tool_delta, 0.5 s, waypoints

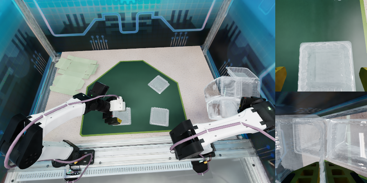R 453 569 304, 25 64 73, -2 76 -65, 5. L -96 738 338, 61 78 11, 4 10 -99, 92. Camera 824, 0 85 53, 100 0 0

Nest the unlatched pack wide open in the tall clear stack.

R495540529485490503495 L500500500500500500501
